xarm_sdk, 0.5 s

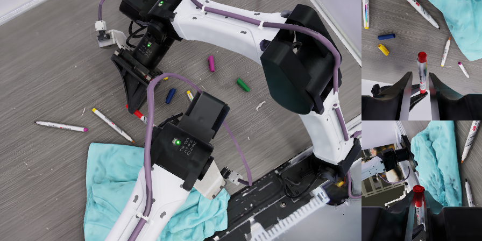R 333 4 126, -28 87 -42, 15 -39 -91, 13. L 243 -20 133, 18 -3 -98, -29 95 -9, 24. Camera 146 0 759, 16 -10 -98, -53 -85 0
right.set_servo_cartesian([333.0, 4.3, 126.3, -114.6, -1.2, 18.3])
right.set_gripper_position(123)
left.set_servo_cartesian([243.0, -20.0, 133.0, -175.1, 9.6, -162.4])
left.set_gripper_position(236)

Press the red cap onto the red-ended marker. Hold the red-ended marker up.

right.set_servo_cartesian([320.8, -19.8, 107.2, -121.7, -0.5, 24.7])
right.set_gripper_position(0)
left.set_servo_cartesian([255.6, 6.1, 170.7, -174.4, 9.6, -152.0])
left.set_gripper_position(249)
